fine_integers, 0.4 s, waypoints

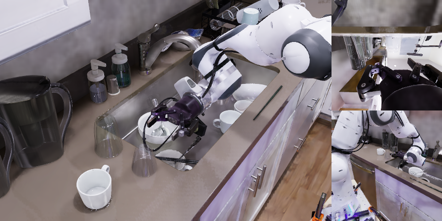R 545 174 88, -14 99 -1, -99 -14 0, 87. Camera -15 687 768, 56 -54 -62, -69 -72 0
54457,17423,8798,-13160,11433,13013,8742

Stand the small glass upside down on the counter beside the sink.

54383,16984,8891,-13284,11318,13323,8760
